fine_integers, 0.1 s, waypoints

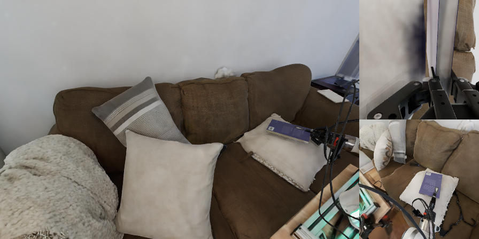R 383 -473 201, 93 34 -13, 12 5 99, 16. Camera 67 704 859, 69 -44 -57, -51 -86 5
38334,-47263,20107,11032,15754,13728,1634

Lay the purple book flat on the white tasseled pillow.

38326,-46997,20330,11078,15723,13842,36
